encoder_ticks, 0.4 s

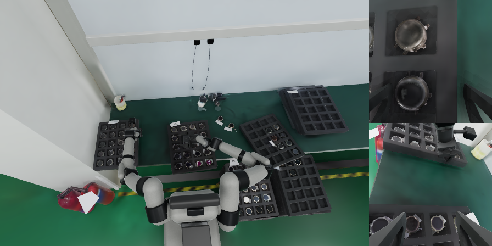R joints -37 52 -57 -117 17 4 -27, 427 34 167, 24 85 -46, 93 -6 37, 57. L joints -28 33 -14 -70 36 52 2, 589 369 22, 52 11 -85, 0 -99 -13, 81. Camera -90 33 1316, 49 -3 -87, -9 -100 -1
1623,2636,1399,713,2241,2093,1739,57,1728,2419,1891,1255,2459,2642,2074,81

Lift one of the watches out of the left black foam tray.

1623,2636,1399,713,2241,2093,1739,58,1664,2353,1886,1391,2389,2648,2023,80
